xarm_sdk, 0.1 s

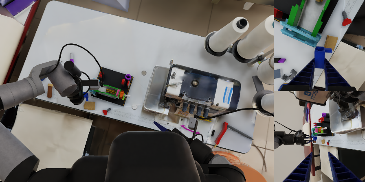R 188 -86 180, 63 68 -37, -14 -37 -92, 40. L 324 254 85, -5 -9 -99, -99 -16 7, 23. Camera 145 -1 1159, 18 0 -98, 0 -100 0
right.set_servo_cartesian([187.6, -85.7, 180.2, -112.2, -7.7, -39.5])
right.set_gripper_position(329)
left.set_servo_cartesian([324.2, 254.3, 84.7, 176.3, -4.8, -80.6])
left.set_gripper_position(189)

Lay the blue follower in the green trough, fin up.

right.set_servo_cartesian([190.3, -83.3, 187.1, -111.9, -9.3, -37.1])
right.set_gripper_position(333)
left.set_servo_cartesian([315.8, 243.8, 91.7, 175.9, -5.7, -82.1])
left.set_gripper_position(0)
